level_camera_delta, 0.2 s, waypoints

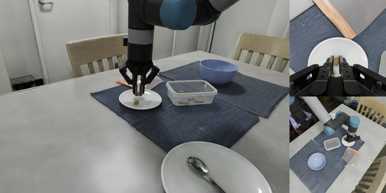R -6 283 587, 0 100 -1, 98 0 19, 11. Camera 319, 2 46 89, 100 -5 0

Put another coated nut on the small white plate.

R493501499500497500489
